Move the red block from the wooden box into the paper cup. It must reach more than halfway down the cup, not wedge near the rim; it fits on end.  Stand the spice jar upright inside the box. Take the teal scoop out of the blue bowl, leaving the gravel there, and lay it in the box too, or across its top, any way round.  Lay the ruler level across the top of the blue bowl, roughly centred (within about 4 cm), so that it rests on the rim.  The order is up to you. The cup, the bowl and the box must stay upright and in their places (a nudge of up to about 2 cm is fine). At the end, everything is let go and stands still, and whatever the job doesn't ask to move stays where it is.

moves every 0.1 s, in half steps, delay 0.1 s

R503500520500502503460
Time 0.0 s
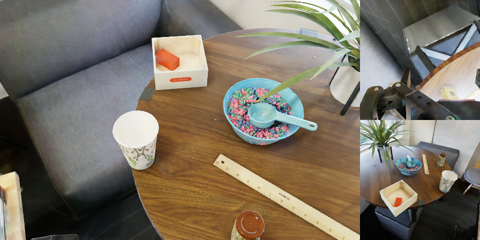C553 R477622265523595519488483598088e342556264

R507500541501506507460
R514500586501510514460
R518500620503516520469
R525500651503518526480
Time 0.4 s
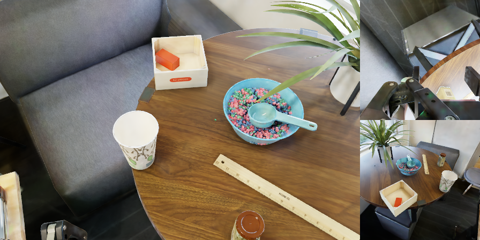C553 R478622271522596519491482598059e343555264

R530500665502522532490
R535496671502522534500
R536496672501524537500
R538494674501524537500
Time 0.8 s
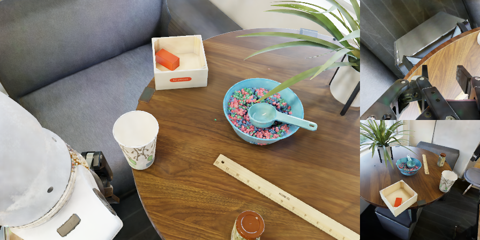C553 R480623296513597519503480598044e353549266

R539494676501524537500
R540494677501524537500
R540494680503524539500
R541494681503524539500
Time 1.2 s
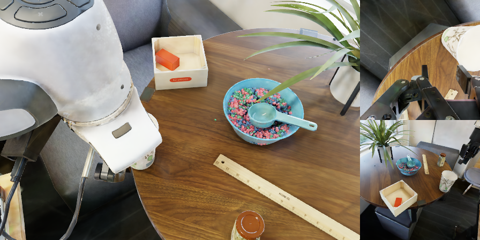C553 R484623322501598519517481597044e369542272

R541494681503524539500
R542494683503524539500
R542494686503522539500
R542496686503522539500
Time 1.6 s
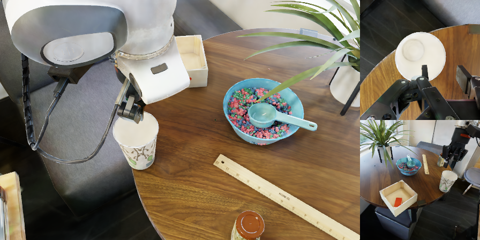C553 R488623348489597522531483593044e389540280

R542498686503524539500
R542508686503524539500
R542516686503524539500
R541534684503524539500
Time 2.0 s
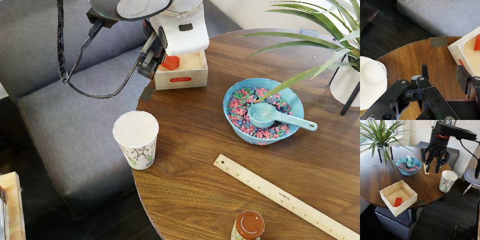C553 R492624374477594526544487589044e408543291

R540548680504524540500
R536566665503524539500
R535578651503522539500
R529570617502518532500
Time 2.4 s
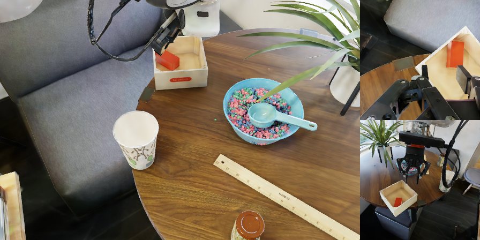C553 R496632399466589530556493582044e426553303

R525558590503514526500
R518528555502508519500
R510502533501506512500
R505484519502504509500
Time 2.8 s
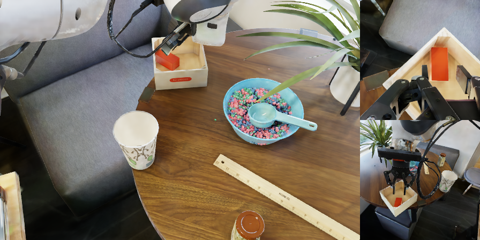C553 R499644411460585533562498579044e436564311

R500478513501502507500
R496478511501500507500
R495484509501500507500
R498490507501500507500
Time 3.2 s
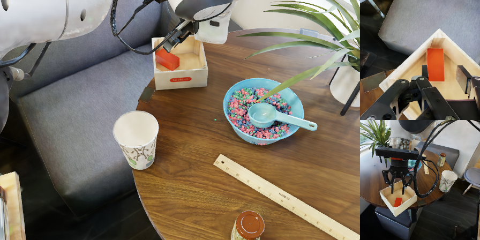C553 R499642412459585534562499578044e437565311

R499498506
R502502503
R501504502
hold
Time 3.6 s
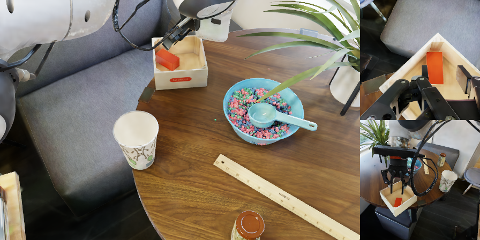C553 R499641413457584534562500578044e438566312

hold
R499496498
R499496498
hold
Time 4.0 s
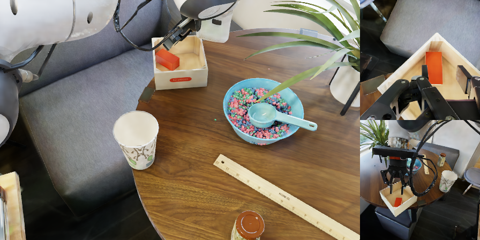C553 R499642413457583534562501578044e439567312

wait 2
R498524494
R498544491499502498500
R498546491
R503554495
R508554497
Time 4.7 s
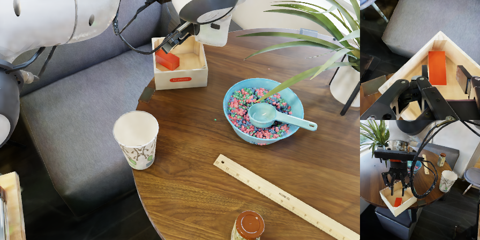C553 R498645412456583533563502578044e439567312

R509552498
R508542497
R508536497503500495500
R506532498503500495500
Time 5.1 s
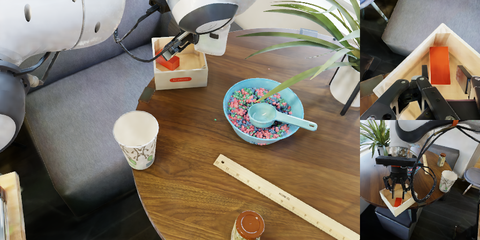C553 R498650412455583533563503577044e440568313

R507532499503498495500
R507532499503498495500
R507532499505498493500
R507532499505500493500
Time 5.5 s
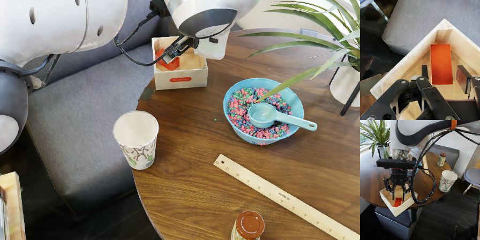C553 R498653412455583533563504577044e440569313

R507526499505500493500
R507520499503498495500
R506516498503498495500
R509514498503498495500
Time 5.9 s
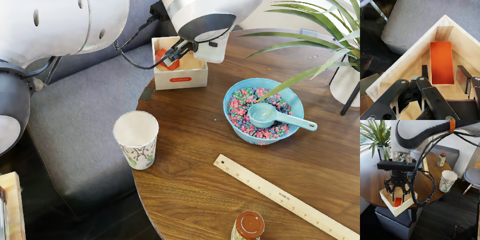C553 R498655412455583533564504577044e441569313

R509512498503498495500
R509512498503498495500
R506512498503500495500
R503510498
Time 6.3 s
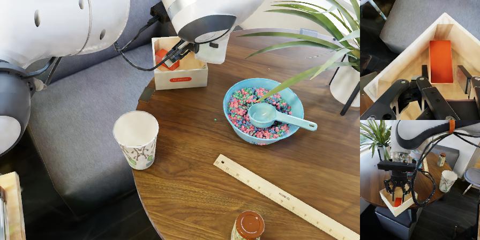C553 R499656412456583534563502578044e441569313

R500504497
hold
R497494500
R496494498
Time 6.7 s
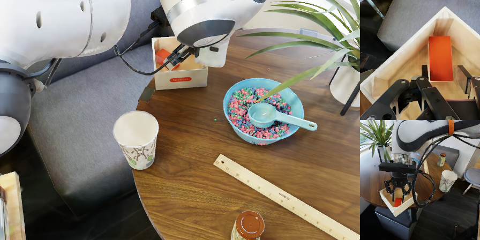C553 R500658412457583535563500577044e441569313

R496494498
R496496498
R499496498
R499498498
hold
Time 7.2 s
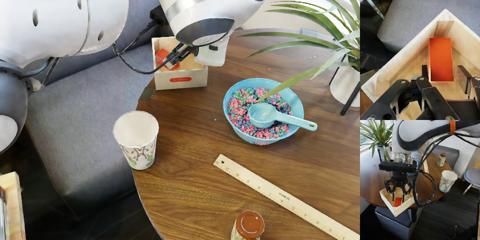C553 R499657412457584535563500577044e440569313

hold
hold
R500502503500500500460
R500502503500500500460
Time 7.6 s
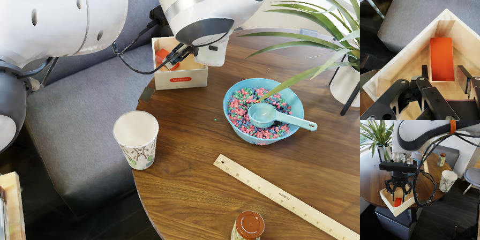C553 R499657412457584534563500577043e440568313

R501500502500500500460
R501500502500500500470
R501502502500500500471
R501502502500500500471
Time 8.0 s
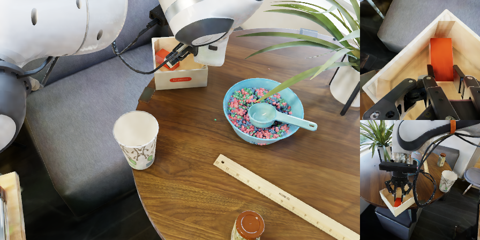C553 R499657412457584534563500577030e440568313

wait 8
R508484497
R511468491
R520440484
R525416477
R520386451492496493490
R513366426486496488490
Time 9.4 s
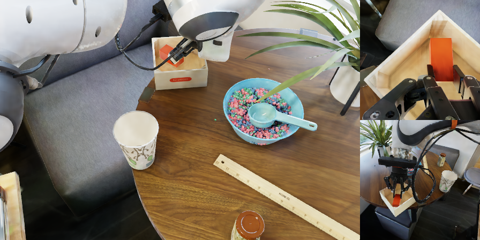C553 R503651411459584535563498577030e439567312

R491366388472494471490
R468374360463492456490
R445386340455492446490
R425398327451492442490
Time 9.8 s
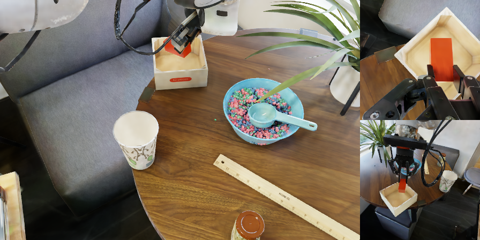C553 R505633399472593525560496580030e430558306

R421408323452492439490
R425416317455492436490
R428436312455492433490
R432452307455492433490
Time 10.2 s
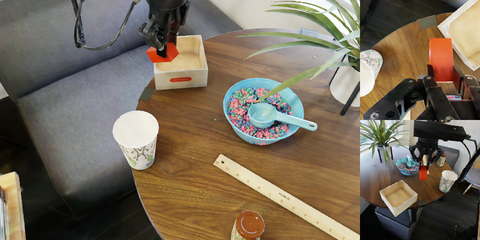C553 R497618376501600502555498584030e408544294

R436484311459492438490
R439510319463492443490
R452530352471492454490
R463538382479494463490
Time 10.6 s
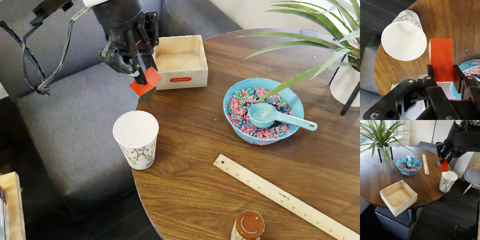C553 R489614352529594483551500586030e386540279

R479528422487496477490
R491514453492498483490
R502500473494500489490
R508494484495500491490
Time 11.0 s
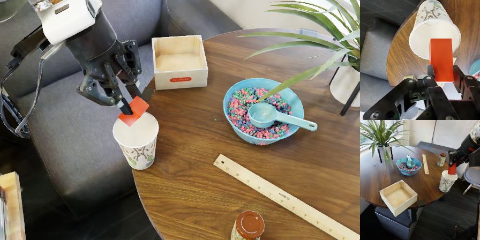C553 R485619341538590478548500587030e375541272

R511492489495502491490
R511492489495502494490
R508494491495502494490
R505494493
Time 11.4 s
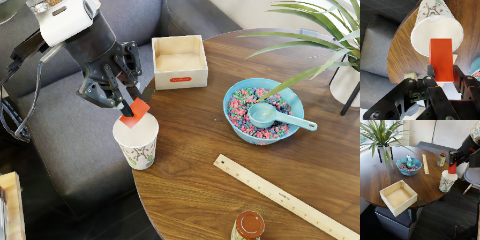C553 R485618340540589477549500587030e374541272

R502496496
hold
hold
hold
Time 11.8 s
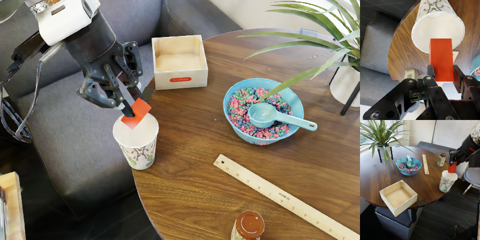C553 R486618340542588476549500587030e373541272

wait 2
R500530503
R500558503
R501578504
R502584503
R504566505
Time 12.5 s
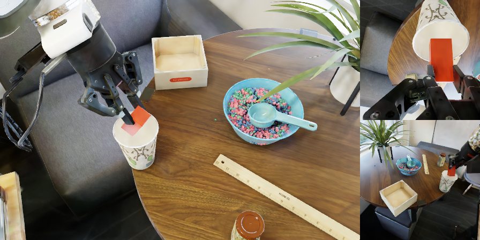C553 R485624339542588476549500587030e374541273

R505556506
R506546508
R506540508
R505532506
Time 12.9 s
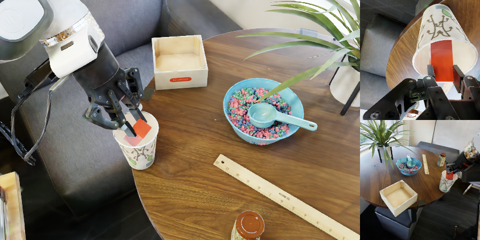C553 R485633339542588476549501587030e375541274

R505528506
R505526506
R506526508
R506526508
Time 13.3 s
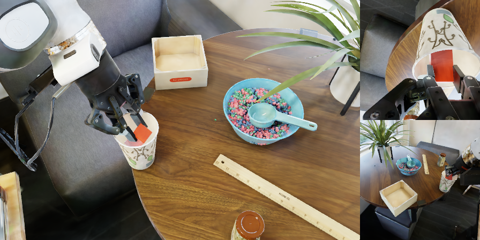C553 R485636339542588476549501587030e376541275

R506526508
R506526508
R503520508
R503514508
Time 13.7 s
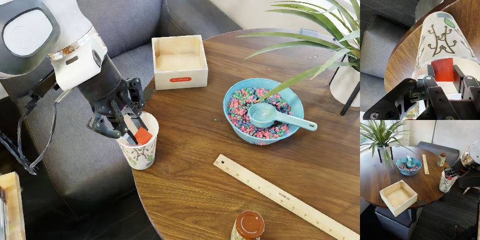C553 R485639339542588476549501587030e377540276

R505508506
R506506508
R506506508
R505506506
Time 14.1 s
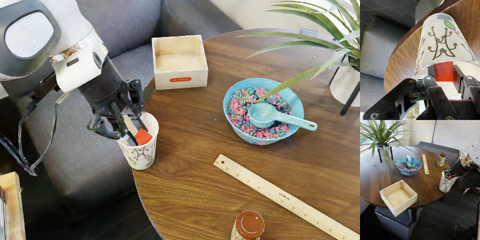C553 R485640339542588476549500587030e378540276

R505504506
R504500505
R504498505
R502496503
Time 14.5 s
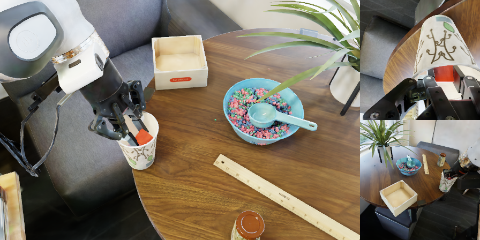C553 R485641340541588476549501587030e379540277

R504496502
hold
hold
hold
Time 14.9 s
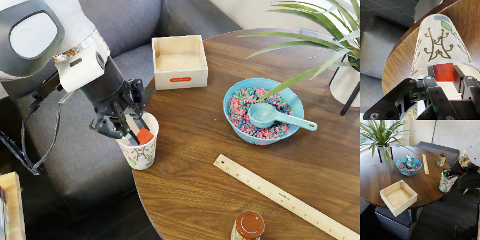C553 R486640340542588476549500587030e379540277

hold
R499500498498498501514
R499500498498498501509
R499500498498498501509
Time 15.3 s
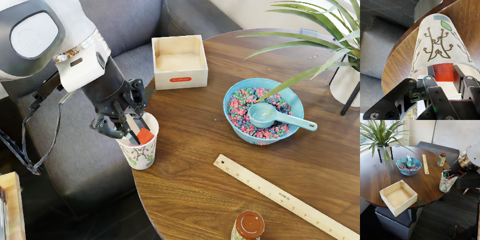C553 R486640340542588476549500587033e379540277

hold
hold
hold
hold
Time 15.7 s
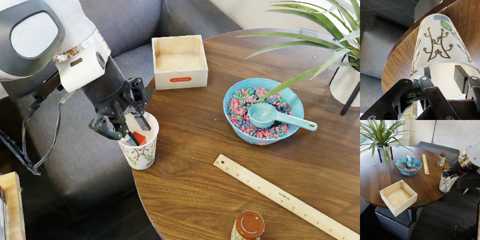C553 R486640340542588476549500587038e379540277

hold
hold
hold
hold
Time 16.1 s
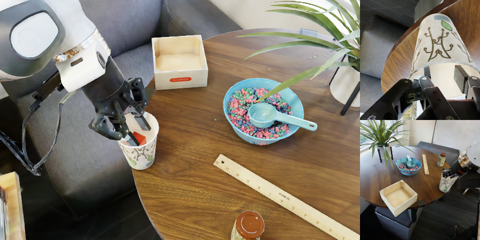C553 R486640340542588476548501588038e379540277

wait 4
R496482501
R494464502
R495436504
R492416506
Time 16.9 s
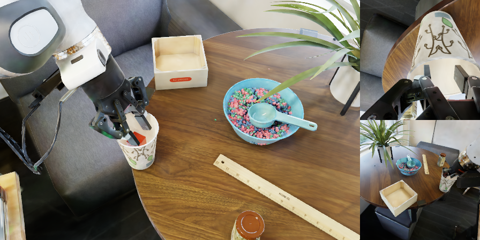C553 R486638340542587475548502587038e379540277

R521408514505498503500
R550410522508496507500
R598448527509494511500
R636490533510494515500
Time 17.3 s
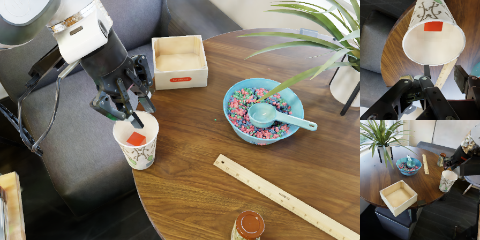C553 R491625341542588477547501588038e379540277

R663526539508494519500
R681548549508494519500
R691554558509492518500
R694552561511492517500
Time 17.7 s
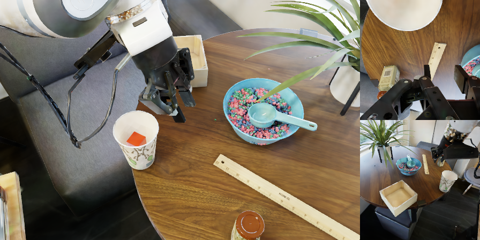C553 R511625343536591480544503590038e395541284

R695544563512490516500
R695538563514490514500
R687534559513490513500
R677530557510492513500
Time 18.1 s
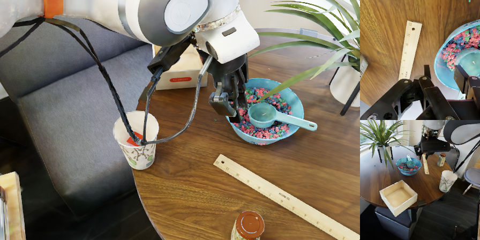C553 R537633349529594485539503592038e418548295

R645524549509494511500
R617516545507496509500
R577506536507498505500
R545496528505498503500
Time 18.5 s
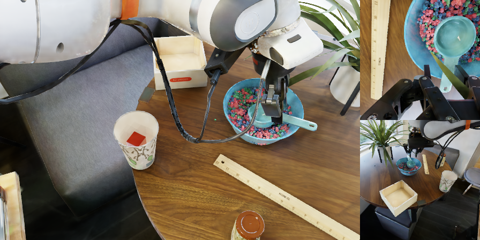C553 R557638353525596488536502593038e436559301

R522488521
R508484517
R502484516
R501488514
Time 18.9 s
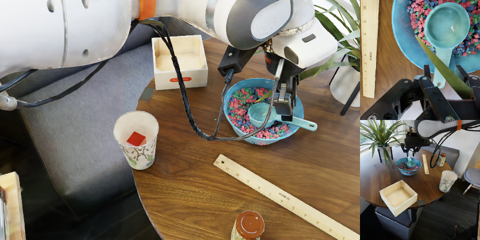C553 R561638354524596488536502593038e440563303

R500492513
R500498510
R499502506
hold
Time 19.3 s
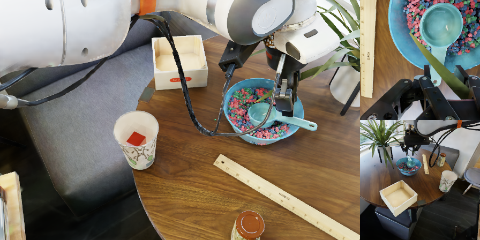C553 R561637356524597490536501593038e440564303

hold
hold
hold
hold
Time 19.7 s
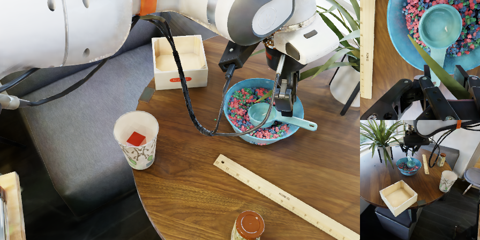C553 R561637356524597490536501593038e441564304

R499514498
R496528498
R496536498
R496534498
R499532498
R499528498
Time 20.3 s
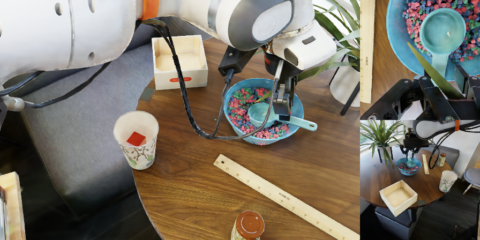C553 R560641356522597489535502593038e441565304

R500526497
R500526497503502495500
R502520496503502495500
R502520496502504496500
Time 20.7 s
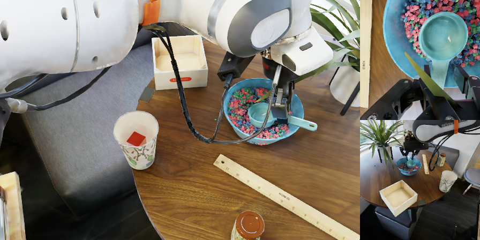C553 R560644356522597490535502594038e442565304

R501520494502504496500
R502516496502504496500
R502514496503504495500
R502510496502504493500
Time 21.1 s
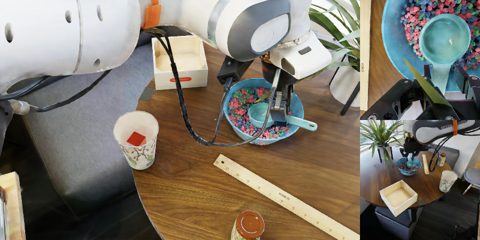C553 R560646356521597490535502594038e442566304

R502508496502504493500
R499506496502504496500
R501504494502504496462
R499502496502502496462
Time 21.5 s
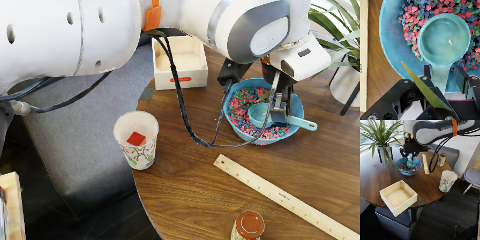C553 R561647356522597490535501594037e442566304

R496500495500502497465
R495498497500500497476
R493496498499500498476
R495496497499500498477
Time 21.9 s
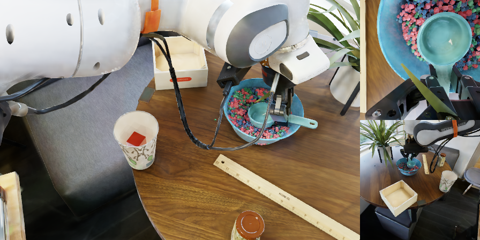C553 R561647356524597491536500593024e442565304

R496498498
hold
hold
R503498498
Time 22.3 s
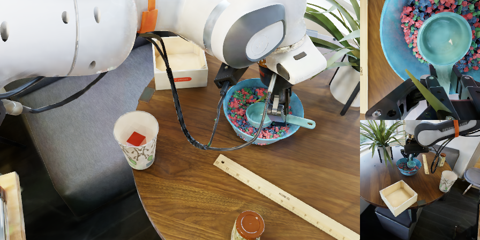C553 R560647356524597491536500593024e441564304

R504498499
hold
hold
hold
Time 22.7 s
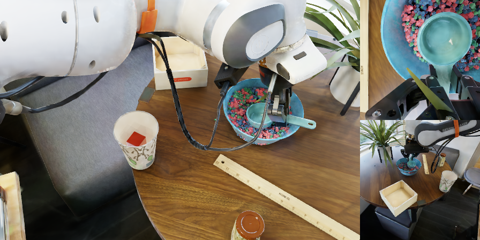C553 R560647356524597490536500593024e441564304

hold
R503482500
R503466500
R498444504
R493426508498498501490
R461432541498490497490
R432442572496482495490
